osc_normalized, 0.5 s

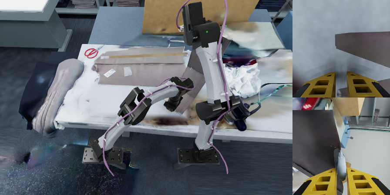R 438 -256 415, 64 -64 -43, 32 -29 90, 8. L 273 -128 12, 0 0 -100, 80 -60 0, 10. Camera -118 7 880, 47 2 -88, 1 -100 -2

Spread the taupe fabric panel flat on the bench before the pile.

[0.000, 0.000, 0.000, 0.000, 0.000, 0.000, 1.00, -0.002, -0.001, 0.032, 0.000, 0.000, 0.000, 1.00]
